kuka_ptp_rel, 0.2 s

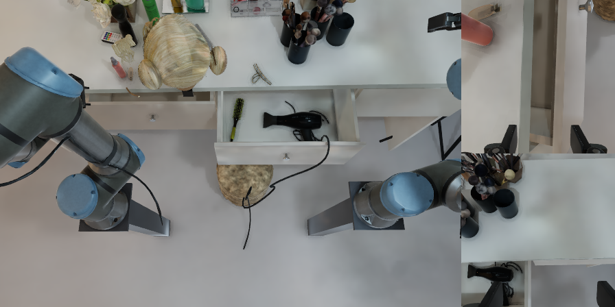R joints -73 -55 -111 -79 83 15, 377 -513 419, 45 -2 -89, -2 -100 2, 88. L joints -39 -92 -149 -20 66 139, 400 557 32, 39 -18 -90, -92 -3 -39, 55. Camera -160 16 1117, 30 1 -95, 0 -100 -1

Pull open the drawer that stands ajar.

L: PTP_REL {A1 0.04, A2 -1.17, A3 0.19, A4 0.36, A5 -0.03, A6 1.36}
L: GRIP(55.0)
